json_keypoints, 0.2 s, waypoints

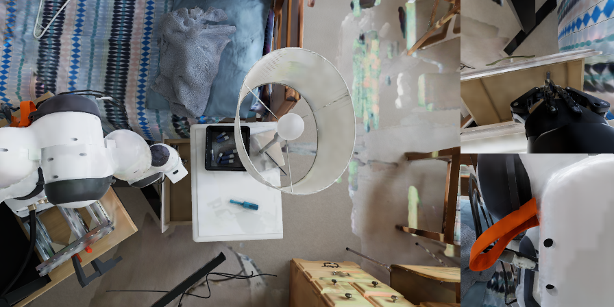R 363 -143 5, -2 3 -100, 66 75 1, 9. Camera 501 -345 1230, 6 9 -99, 84 -54 0
{"arm": {"points": [365.0, -146.1, 124.8, 353.4, -154.0, 4.7, 372.9, -132.0, 5.0]}}

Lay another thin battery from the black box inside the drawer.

{"arm": {"points": [369.6, -159.5, 85.9, 362.9, -166.5, -34.1, 376.7, -152.0, -34.1]}}
